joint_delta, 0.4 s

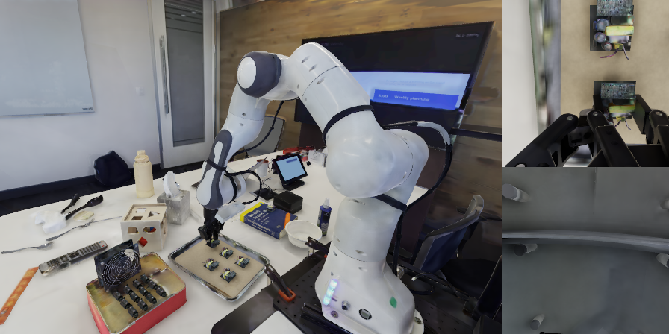R joints -7 51 4 -119 -9 169 -7, 531 -3 38, -3 2 -100, -19 98 3, 34. Camera -131 487 664, 65 -68 -35, -70 -71 6

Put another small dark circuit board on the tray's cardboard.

R519522484525504510519467
